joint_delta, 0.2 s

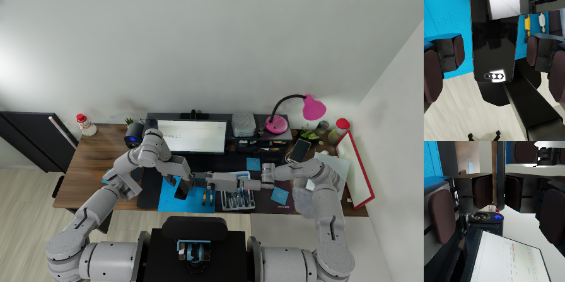R joints -18 77 122 62 -115 -66 -73, 453 112 146, 8 100 -4, 2 4 100, 16. L joints -147 -96 141 -110 -63 128 -78, 405 119 177, 0 -14 -99, -28 -95 14, 92. Camera -104 -39 1334, 57 1 -82, 3 -100 1

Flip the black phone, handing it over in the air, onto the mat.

R499497501504504502493499 L508503506499506494518503
